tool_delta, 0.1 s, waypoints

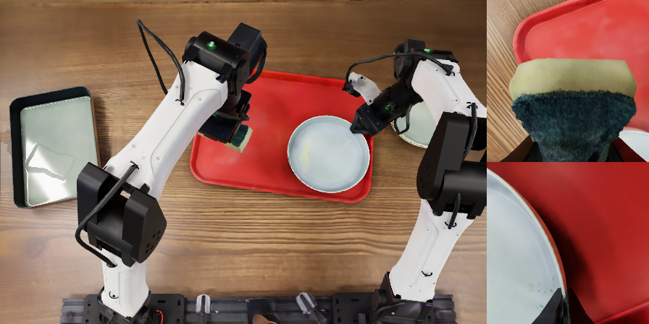R 258 869 360, -40 91 -9, 69 37 62, 3. L -34 733 302, 0 100 -1, 43 1 90, 36. Camera 896, 0 95 31, 100 0 0

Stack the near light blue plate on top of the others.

R520464458501500499497 L501500500501501500495
